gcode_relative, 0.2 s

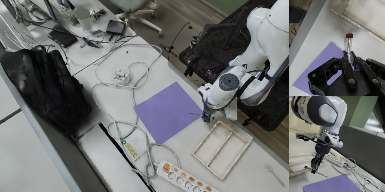R 379 29 75, -2 1 -100, 84 55 -1, 14. Camera 835 95 983, -29 -35 -89, -75 66 -1

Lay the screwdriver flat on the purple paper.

G91 G1 X1.8 Y-27.2 Z-3.7 A0.0 B0.0 C-8.3 S0.2
